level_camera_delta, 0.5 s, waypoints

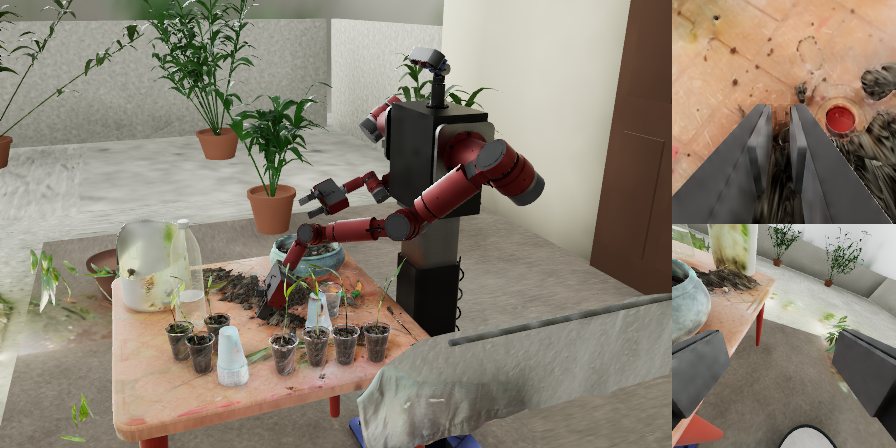R -111 743 2210, -88 36 -32, -43 -29 85, 78. L -215 855 1581, -48 87 -9, -18 0 98, 12. Camera 879, 0 34 94, 100 0 0

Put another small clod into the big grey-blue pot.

R500500500500500500499 L542435577504532508496
